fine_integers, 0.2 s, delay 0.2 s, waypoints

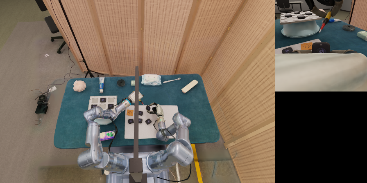R 448 -110 93, 41 89 -19, 91 -42 -1, 39, tips -19 94 121, -35 124 144, -32 80 87, -47 77 77, -62 78 66. L 514 -25 149, 26 -22 -94, 50 -80 33, 12, tips -2 96 110, 17 114 139, 24 77 98, 36 78 78, 52 78 69. Camera -129 -8 1287, 53 -1 -85, -3 -100 -1
44766,-11014,9338,-16938,-10657,-13888,3894,-1950,9351,12052,-3508,12435,14396,-3212,8011,8734,-4683,7709,7712,-6171,7796,6647,51407,-2480,14881,27208,8048,2795,1232,-207,9596,11048,1741,11380,13917,2433,7683,9807,3625,7773,7845,5201,7785,6946

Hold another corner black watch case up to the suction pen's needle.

44801,-10897,9622,-16346,-10488,-14250,2314,-1980,9273,12145,-3511,12486,14407,-3212,8011,8734,-4683,7709,7712,-6171,7796,6647,51168,-3673,14881,27250,8086,2800,0,-187,9555,11147,1738,11308,13887,2433,7683,9806,3623,7774,7841,5200,7785,6944
